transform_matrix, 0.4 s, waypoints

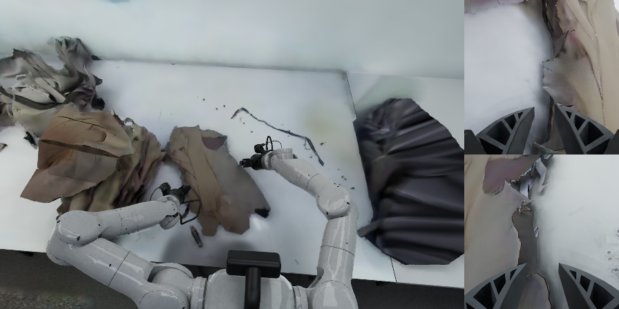R 611 30 37, 34 63 -69, 45 -76 -47, 31. L 454 299 37, 72 -1 -70, 44 -77 47, 31. Camera -95 43 1141, 57 3 -82, 8 -100 1
right matrix: 0.826 0.446 0.343 0.611 0.148 -0.760 0.633 0.030 0.543 -0.472 -0.694 0.037; gripper: 0.031
left matrix: 0.540 0.441 0.717 0.454 0.644 -0.765 -0.015 0.299 0.542 0.470 -0.697 0.037; gripper: 0.031

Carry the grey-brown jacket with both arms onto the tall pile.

right matrix: 0.826 0.449 0.342 0.610 0.150 -0.758 0.634 0.031 0.544 -0.472 -0.694 0.026; gripper: 0.030
left matrix: 0.540 0.441 0.717 0.454 0.642 -0.767 -0.013 0.299 0.544 0.467 -0.697 0.024; gripper: 0.030
